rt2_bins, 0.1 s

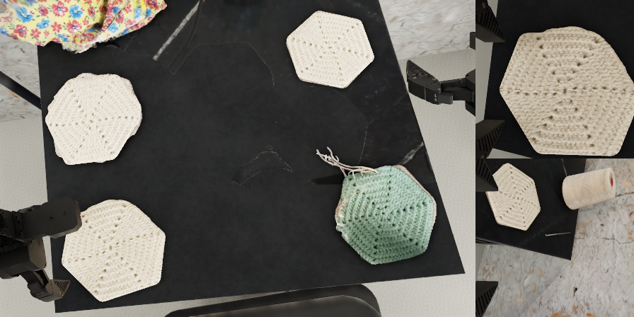R 484 -342 136, 78 23 -58, 28 -96 -1, 108. L 264 337 14, 0 0 -100, -99 -15 0, 97. Camera 136 -19 853, 29 2 -96, -14 -99 -6

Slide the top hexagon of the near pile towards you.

0 128 128 128 128 128 128 0 128 128 127 128 128 128 26
